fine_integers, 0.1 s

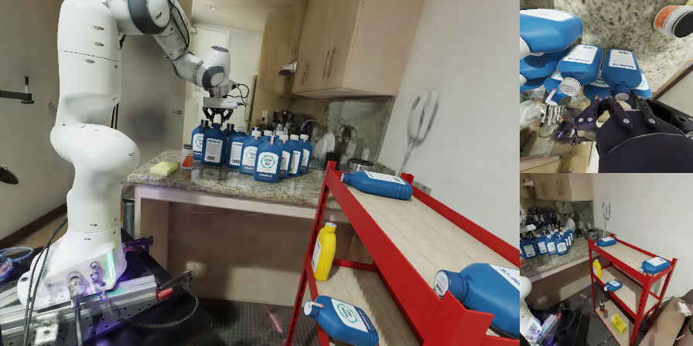R 599 288 200, 35 33 -88, -77 64 -7, 36. Camera -196 -661 342, 75 61 -27, 66 -74 15
59865,28802,19985,-11486,23923,1978,3624

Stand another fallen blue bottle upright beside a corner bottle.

59287,28891,19593,-11583,24024,1923,0
